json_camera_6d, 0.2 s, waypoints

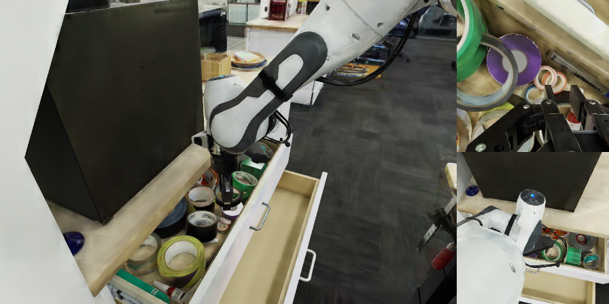R -6 143 734, 2 91 42, 11 42 -90, 24. Camera 467, 0 -82 -57
{"arm": {"position": [-0.006, 0.143, 0.734], "rotation": [0.994, -0.069, 0.088, 0.109, 0.419, -0.901], "gripper": 0.024}}

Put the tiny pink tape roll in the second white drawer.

{"arm": {"position": [-0.007, 0.145, 0.735], "rotation": [0.994, -0.068, 0.089, 0.109, 0.418, -0.902], "gripper": 0.023}}
